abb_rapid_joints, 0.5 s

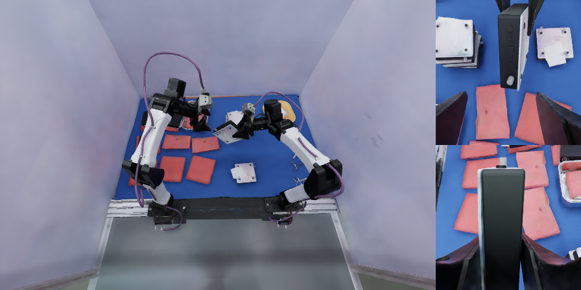R joints 19 85 71 -20 -64 -23, 299 -48 264, 5 97 -24, 99 -8 -13, 32. L joints -19 100 118 -74 52 53, 317 70 337, 6 -86 -51, -100 -4 -6, 75. Camera -140 45 955, 47 -1 -88, -4 -100 0
T_ROB_R: MoveAbsJ [19.2,84.7,71.1,-20.0,-63.9,-23.4], vmax, fine, tool0;
T_ROB_R: g_MoveTo 31.8;
T_ROB_L: MoveAbsJ [-19.2,99.6,118.3,-73.8,52.3,53.4], vmax, fine, tool0;
T_ROB_L: g_MoveTo 74.8;

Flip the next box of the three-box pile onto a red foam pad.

T_ROB_R: MoveAbsJ [20.5,86.1,69.1,-14.3,-65.1,-27.9], vmax, fine, tool0;
T_ROB_R: g_MoveTo 16.3;
T_ROB_L: MoveAbsJ [-22.2,99.8,115.6,-72.8,52.6,50.3], vmax, fine, tool0;
T_ROB_L: g_MoveTo 74.5;
